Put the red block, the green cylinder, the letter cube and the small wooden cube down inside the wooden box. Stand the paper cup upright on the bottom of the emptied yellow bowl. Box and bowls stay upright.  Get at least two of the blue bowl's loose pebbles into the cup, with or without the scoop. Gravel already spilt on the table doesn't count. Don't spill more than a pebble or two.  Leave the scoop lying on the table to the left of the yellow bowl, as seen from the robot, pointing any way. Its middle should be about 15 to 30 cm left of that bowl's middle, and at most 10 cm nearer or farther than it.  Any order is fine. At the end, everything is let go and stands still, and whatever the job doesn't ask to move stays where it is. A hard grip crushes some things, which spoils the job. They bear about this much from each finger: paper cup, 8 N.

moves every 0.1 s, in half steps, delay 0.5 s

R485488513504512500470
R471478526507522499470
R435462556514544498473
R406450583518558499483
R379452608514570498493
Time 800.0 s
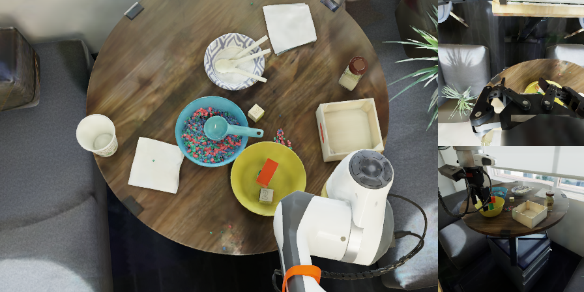C574 R559782290500600491401499487088e536669188

R365464619509576500500
R377496618503570499500
R393530612499562502500
R435552582497542501500
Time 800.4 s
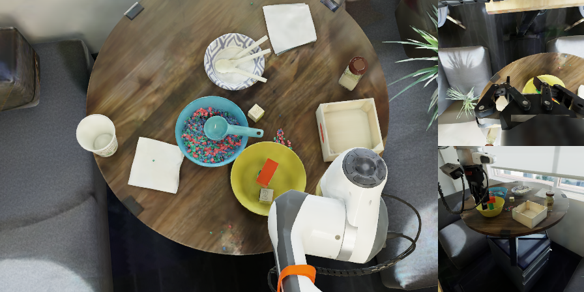C574 R553780296500600496400500503059e535669189

R468562556497526501500
R492544533497516501500
R502520521497510501500
R502500516499506502500
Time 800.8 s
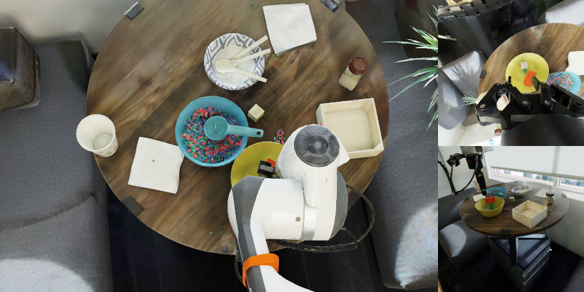C574 R533776310501600502407500536059e533670195

R501490513
R501490512
R500492509
R502496505
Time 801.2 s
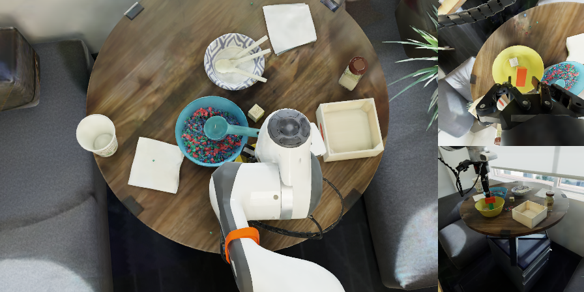C574 R529785315501600500410501545059e531671204

hold
hold
hold
hold
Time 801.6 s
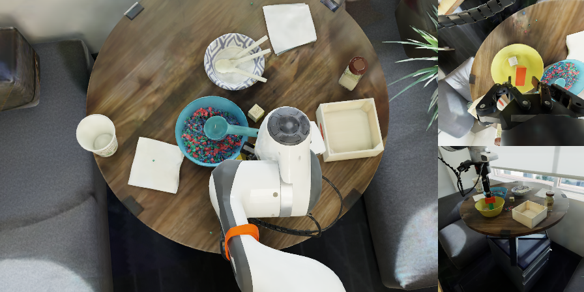C574 R528784317501600501411500545059e531672205

hold
hold
hold
hold
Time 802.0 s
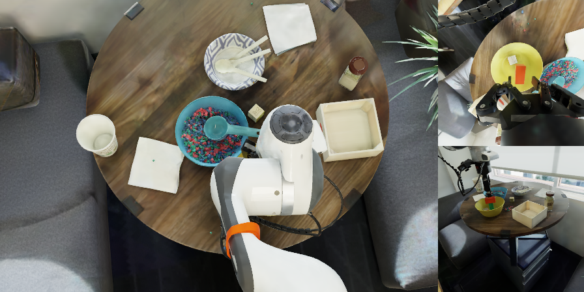C574 R529784317500600501411500546059e531672206

R497512497
R496526494500502500500
R496526494
R496522494
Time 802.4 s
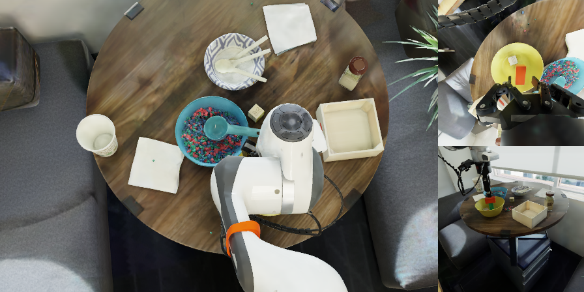C574 R529784317500600500411500546059e531672206

R497514497
R496508498
R496504498
R496504498
R496518498
R497530497
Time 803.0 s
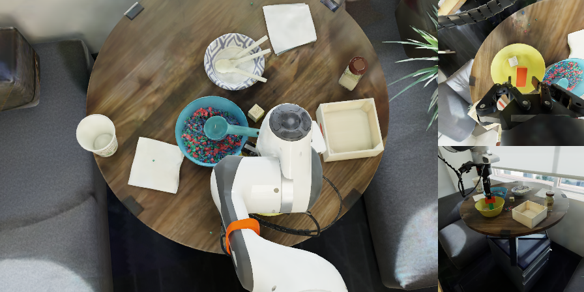C574 R529786316500600498412501547059e531672207

R498528495502500501460
R500520496502500501460
R501510498500500500460
R500504500500500500460
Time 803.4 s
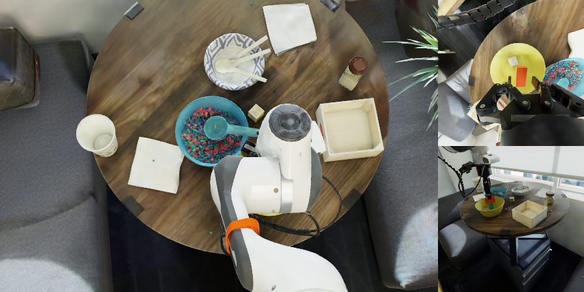C574 R529787317500600499412501547059e531672208

R500500500500500500464
R500500500500500500472
R500478496500500500472
R500456489500500500472
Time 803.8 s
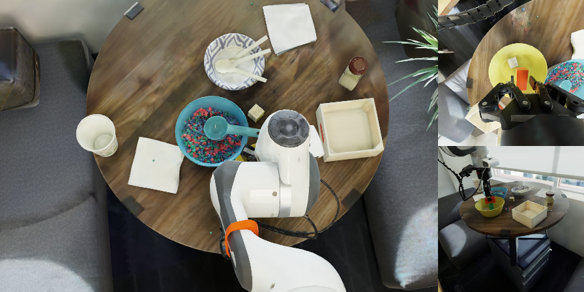C574 R528790316500600500412500547036e531672208

R524434506500492500490
R546418520500484500490
R594432553498468499490
R635454580498454499490
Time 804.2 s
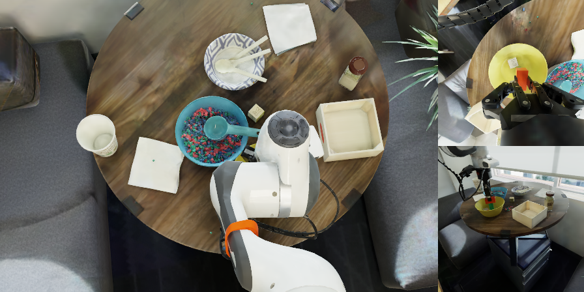C574 R528790316500600500412500547029e531672208

R663478601496446498490
R671498616494442499490
R666508627492442499490
R661510634492440499490
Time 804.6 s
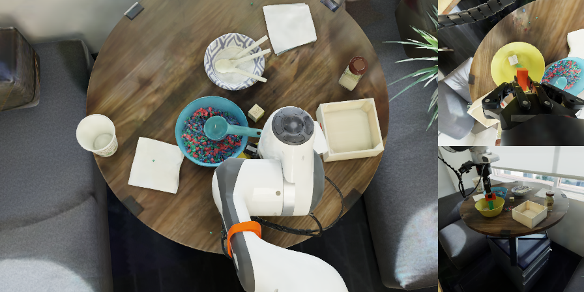C574 R532782319500600502410499543029e532672208

R647518627494442499490
R633524619494444499490
R592536587493460501490
R554546561495474502490
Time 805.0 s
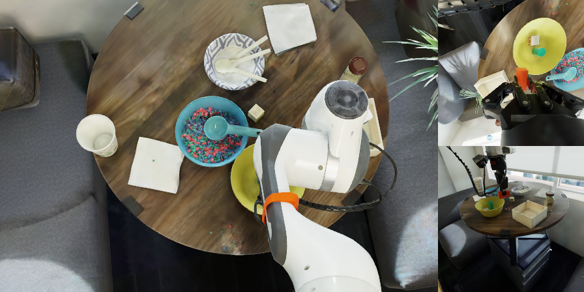C574 R557778331500600503402500519029e536677217

R522534538496486500490
R503516523496490500490
R500498515497492501490
R500488511498492499490
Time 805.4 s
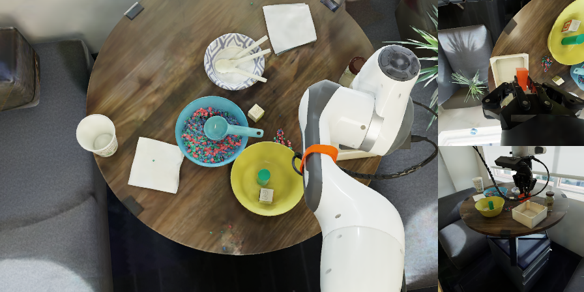C574 R577782346500600502400501495029e541686232

R501486507497492501490
R500490504497492501490
R500494504
R503500503
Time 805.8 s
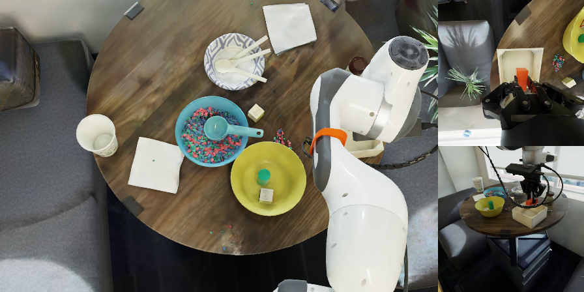C574 R580788350500600501400500492029e544692239

R503504503
R502504501
hold
hold
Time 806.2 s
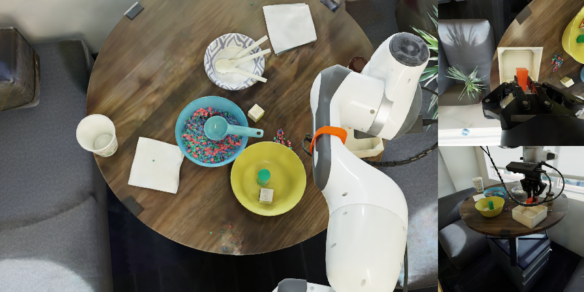C574 R580786351500600500401500489029e544692239

R503498499
R503496497
R502498496
hold
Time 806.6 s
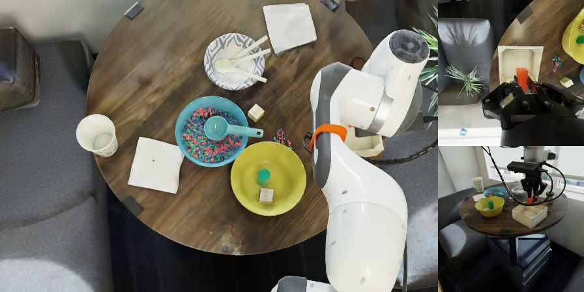C574 R580786351500600500401500488029e544693240

hold
hold
hold
hold
hold
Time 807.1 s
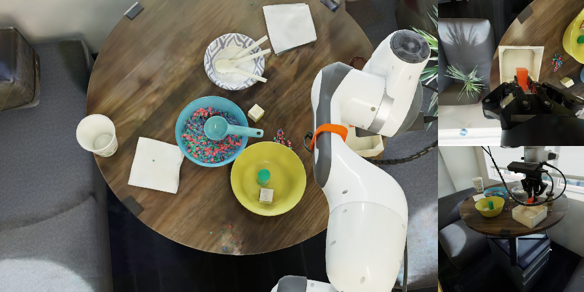C574 R580786351500600500401500488029e544693240

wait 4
R499512497
R501526498
R501526498
R501522503
R503516508
R504512511
R504510511
R504510511
R502528510
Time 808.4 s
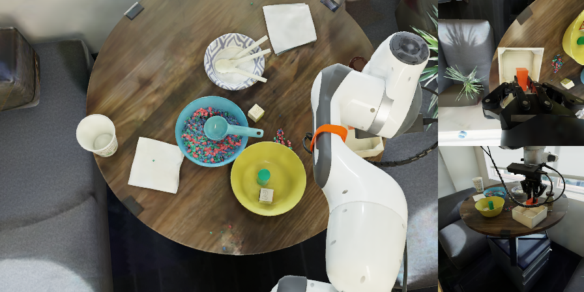C574 R580788350499600498401499488029e544693240

R501546507
R501568503
R499584502
R499578502
R499564502
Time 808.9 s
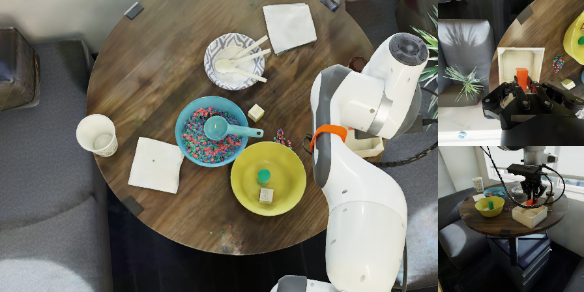C574 R580789351499600499401499488029e544693241

R497536503
R497514503
R496500505502500501514
R496494505502500501508
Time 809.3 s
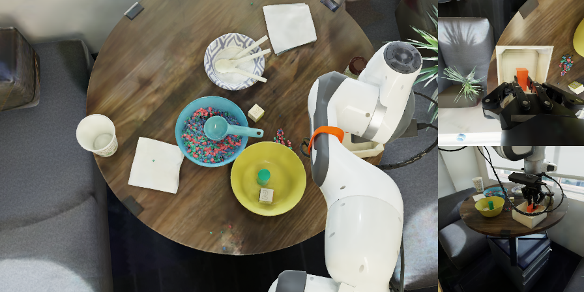C574 R580800351500600499401500488029e545696243

R495494502502500501508
R495496502
R494472495
R493450490
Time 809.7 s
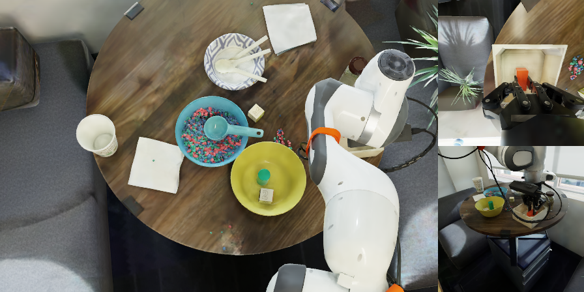C574 R581805351500600499401500488029e545698244

R494408489
R494374484
R459362460496500500520
R427362439496500500520
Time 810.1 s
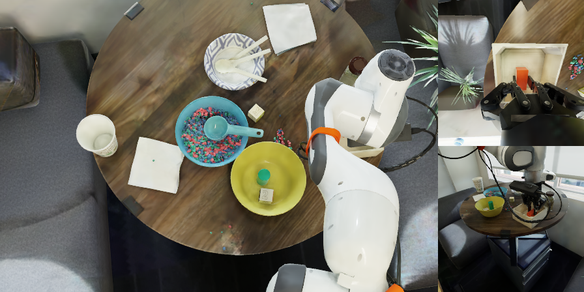C574 R580805351500600500401500488036e545697244

R384404411495502498518
R353446384495502498508
R336482363494504495500
R333498355495504496500
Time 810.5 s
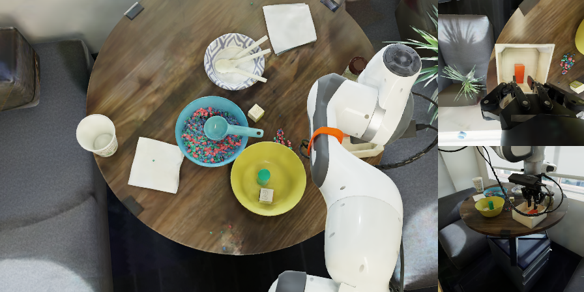C574 R579792351499600502401499488039e543692239

R339502355498504495500
R346502359499504493500
R381528379501506494500
R409556400501506494500
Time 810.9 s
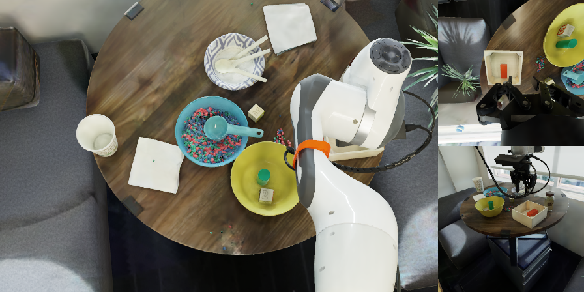C574 R564779344497600502401498487057e539683229

R455570434502506495500
R488574459501506494500
R507548479501506494500
R512524492501506494500
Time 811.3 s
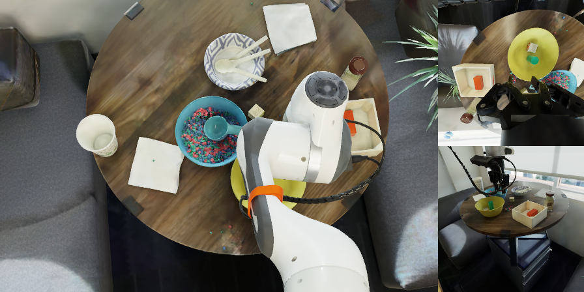C574 R534780325497600499401497486057e532675214

R512506499501504494500
R512500503501504494500
R512500503501504494500
R510500502501504494500
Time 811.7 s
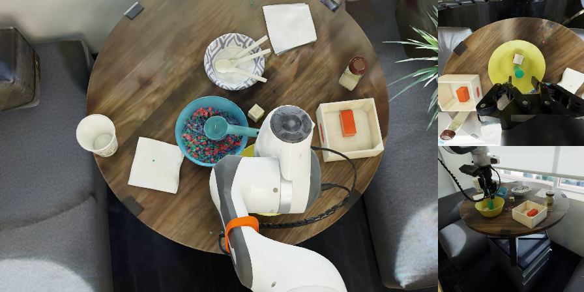C574 R527790316498600499401497487057e531673209

R508500501
R506500501
hold
hold
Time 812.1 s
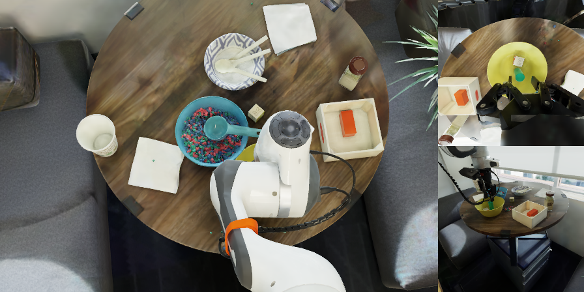C574 R527791316498600500401498487057e531673209

hold
hold
R496514500
R491528500
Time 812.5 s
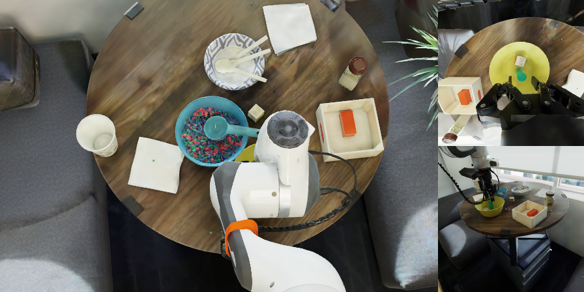C574 R528791316500600500401500488057e531673209

R491526500
R493522501
R496514500
R497506501
R497504501
hold
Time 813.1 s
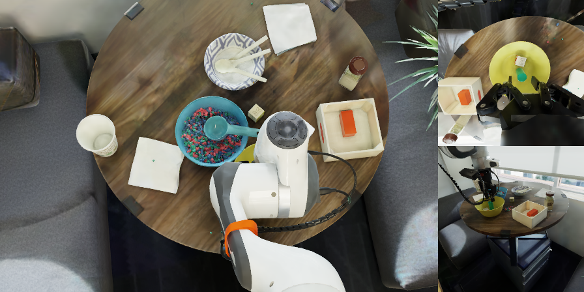C574 R528793316501600500401501489057e531673209

R497514501
R497526501
R498532499
R498534499
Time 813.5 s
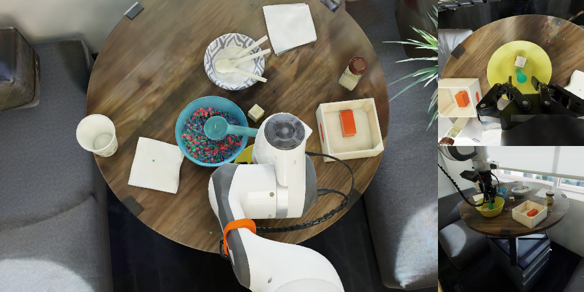C574 R528794316501600500401501488057e530673211

R498526499499500502460
R500516500499500502460
R500506500499500502460
R500500500499500502460
R500498500501500503467
R500498500501500503472
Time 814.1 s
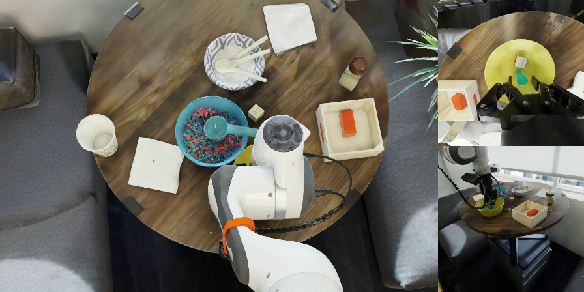C574 R528799316501600500401501488054e530674212

R500478496501500503472
R499456488499500502472
R497418488
R496384485
